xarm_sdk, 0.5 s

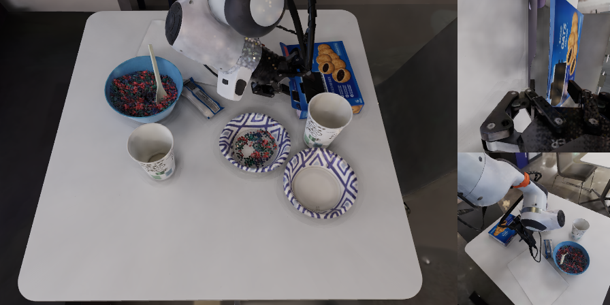R 597 -6 46, -3 77 -63, 2 63 77, 60. Camera 1069 -230 669, -45 5 -89, 12 99 0
arm.set_servo_cartesian([596.5, -5.9, 46.3, 129.4, -2.1, -179.2])
arm.set_gripper_position(573)

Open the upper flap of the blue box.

arm.set_servo_cartesian([614.2, 6.5, 50.6, 127.6, -0.2, -180.4])
arm.set_gripper_position(576)
